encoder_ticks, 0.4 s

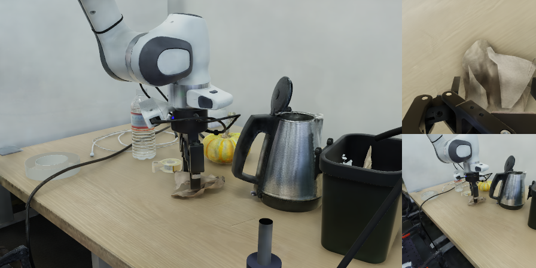R joints 8 15 -10 -136 5 152 28, 509 -24 28, 0 -1 -100, 58 82 0, 84. Camera -87 -608 384, 70 65 -29, 68 -73 0
2144,2217,1931,501,2108,3782,2365,84

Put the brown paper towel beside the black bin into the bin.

2139,2235,1936,502,2118,3800,2357,84
